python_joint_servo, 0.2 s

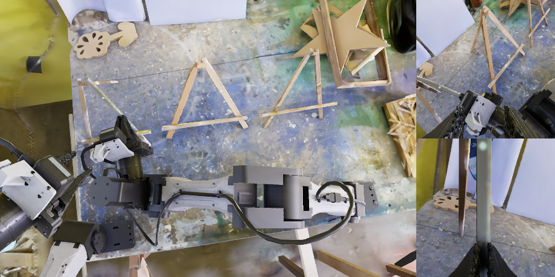R joints 79 136 91 23 74 9, 260 184 138, 99 7 -10, 9 -97 22, 8. L joints -15 43 82 -78 26 30, 131 201 368, 56 -60 -57, -79 -59 -16, 33. Camera 52 16 820, 20 -3 -98, -15 -99 0
right.servo_j([1.380, 2.372, 1.582, 0.401, 1.288, 0.154])
right.gripper.move(0.008)
left.servo_j([-0.263, 0.750, 1.437, -1.364, 0.449, 0.523])
left.gripper.move(0.033)

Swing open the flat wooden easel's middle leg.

right.servo_j([1.382, 2.374, 1.562, 0.429, 1.288, 0.169])
right.gripper.move(0.000)
